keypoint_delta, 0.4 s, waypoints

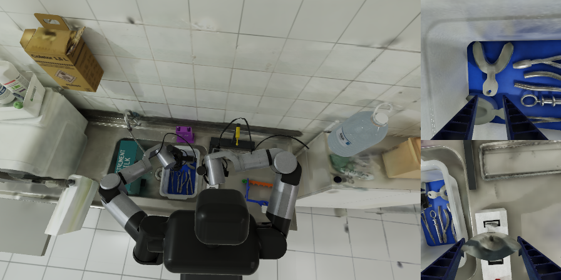R 29 1082 249, 2 97 25, 99 2 -17, 74. L -163 1254 346, 25 96 14, -4 16 -99, 37. Camera 1326, 1 93 37, 100 -1 0

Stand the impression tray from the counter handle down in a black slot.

R499511499541501491460499505 L500500500500501496500499504
